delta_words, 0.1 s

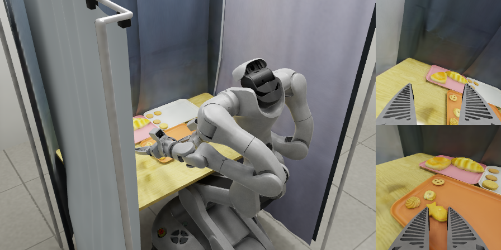R -71 1215 1573, -80 57 21, 26 0 97, 44. L -196 1051 1411, -61 34 72, 65 -31 69, 119. Camera 1235, 0 56 83, 100 0 0

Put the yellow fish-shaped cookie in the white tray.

R right 1 up 9 away 2 tipaway 0 close 3 L close 1
